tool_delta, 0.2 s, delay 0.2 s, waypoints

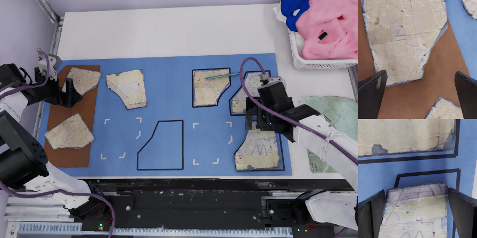R 221 812 269, 1 89 46, 100 0 -3, 82. L -442 792 388, 33 71 62, 92 -9 -39, 88. Camera 849, -6 94 33, 100 7 0

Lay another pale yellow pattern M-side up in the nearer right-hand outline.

R500499500500499500490 L481469509512499503501
